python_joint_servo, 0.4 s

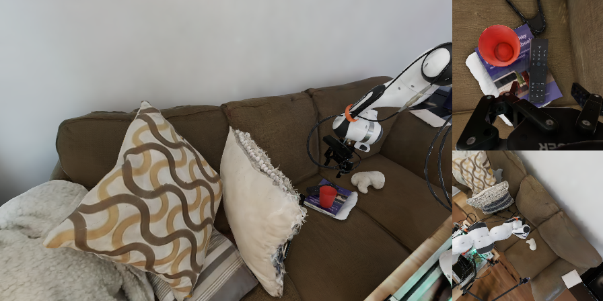R joints -30 59 5 -99 17 153 59, 557 -236 141, 5 21 -98, 98 -22 0, 88. Camera 77 708 884, 68 -45 -58, -53 -85 4
arm.servo_j([-0.529, 1.026, 0.086, -1.726, 0.302, 2.677, 1.027])
arm.gripper.move(0.088)

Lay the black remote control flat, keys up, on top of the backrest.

arm.servo_j([-0.428, 1.141, 0.011, -1.661, 0.262, 2.769, 1.113])
arm.gripper.move(0.068)
